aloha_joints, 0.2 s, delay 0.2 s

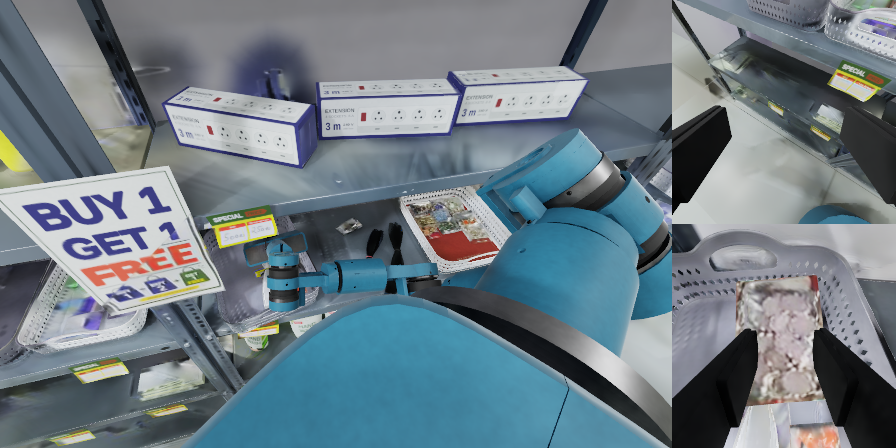R joints 121 -83 36 90 -20 -93 -104, 554 -357 105, 67 -35 -66, -46 -89 -1, 34. L joints -98 -63 166 -123 36 87 -76, 487 300 117, 78 0 -62, 0 -100 0, 72. Torso joints 414. Base. Head -49 46. Camera 40 -44 772, 46 -52 -72, -75 -66 0
[-1.714, -1.092, 2.891, -2.153, 0.621, 1.510, -1.334, 1.00, 2.106, -1.456, 0.636, 1.567, -0.345, -1.616, -1.815, 0.48, 0.414, 0.000, 0.000, 0.000, -0.855, 0.798]

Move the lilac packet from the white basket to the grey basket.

[-1.714, -1.092, 2.891, -2.153, 0.621, 1.510, -1.334, 1.00, 2.130, -1.473, 0.635, 1.513, -0.292, -1.569, -1.838, 0.19, 0.414, 0.000, 0.000, 0.001, -0.852, 0.798]
